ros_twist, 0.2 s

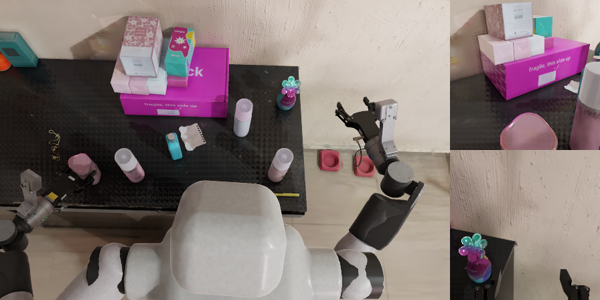R 465 -341 220, 93 21 -29, 22 -97 2, 70. L 293 435 90, 81 -47 -34, -50 -86 0, 56. Camera -32 26 1107, 37 -1 -93, 2 -100 2

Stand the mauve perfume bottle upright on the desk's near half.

right_twist: {linear: {x: 0.000, y: 0.000, z: 0.000}, angular: {x: 0.00, y: 0.00, z: 0.00}}
right_gripper: {position: 0.070}
left_twist: {linear: {x: 0.000, y: 0.000, z: 0.000}, angular: {x: 0.00, y: 0.00, z: 0.00}}
left_gripper: {position: 0.048}
